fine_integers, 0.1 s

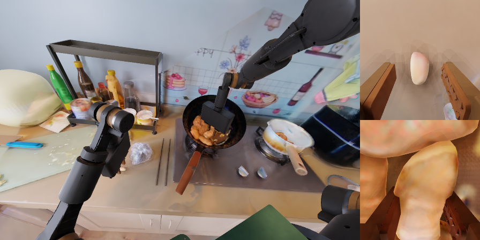R 502 -388 80, -2 -8 -100, -95 -32 5, 26. L 487 47 24, 0 0 -100, 88 -48 0, 32. Base. Head -24 42. Camera 183 -20 513, 67 -37 -64, -39 -91 12
50215,-38827,8042,24869,-17842,482,2632,48668,4725,2397,-27020,-15955,17,3215,0,0,0,-4202,7315

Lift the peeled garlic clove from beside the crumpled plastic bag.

49666,-38581,10779,24759,-17783,162,2093,48494,4562,1555,-27042,-15909,46,2695,0,0,-1,-4204,7309
